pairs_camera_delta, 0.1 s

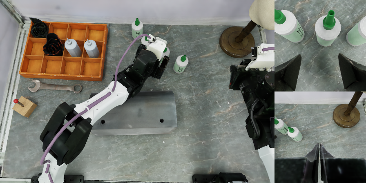R 311 -79 654, 1 -79 62, 100 0 -1, 0. L 68 -127 855, 42 -57 70, 87 47 -14, 73. Camera 866, 0 -29 -96

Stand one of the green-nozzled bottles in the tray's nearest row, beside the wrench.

R: position x=+0 y=+0 z=+0 | L: position x=+11 y=-6 z=-2 rotation rx=-0.4 ry=-0.4 rz=+0.1 grip=+1
